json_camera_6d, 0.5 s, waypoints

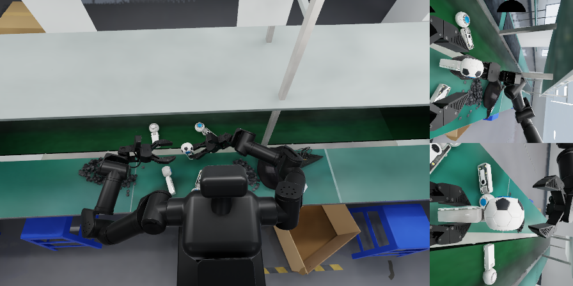R -138 64 1295, -85 37 37, -22 -89 40, 31. L -215 39 1168, 91 -8 41, 30 80 -52, 82. Camera 1290, -1 -46 -89
{"right": {"position": [-0.138, 0.064, 1.295], "rotation": [-0.479, -0.262, -0.838, -0.217, -0.890, 0.402], "gripper": 0.031}, "left": {"position": [-0.215, 0.039, 1.168], "rotation": [0.282, -0.596, -0.752, 0.304, 0.799, -0.519], "gripper": 0.082}}

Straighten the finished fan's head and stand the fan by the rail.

{"right": {"position": [-0.189, 0.080, 1.326], "rotation": [-0.367, -0.411, -0.835, -0.072, -0.882, 0.466], "gripper": 0.000}, "left": {"position": [-0.228, -0.052, 1.220], "rotation": [0.075, -0.772, -0.631, 0.243, 0.628, -0.740], "gripper": 0.082}}
